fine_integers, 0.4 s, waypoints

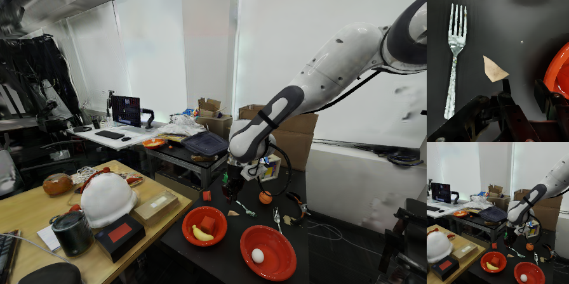R 657 124 95, -7 15 -99, -5 99 16, 34. Camera 322 527 563, 70 -61 -36, -66 -76 1
65710,12362,9532,804,-30685,-2411,3368

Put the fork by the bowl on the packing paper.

66043,3931,10220,-1891,-31428,46,3397
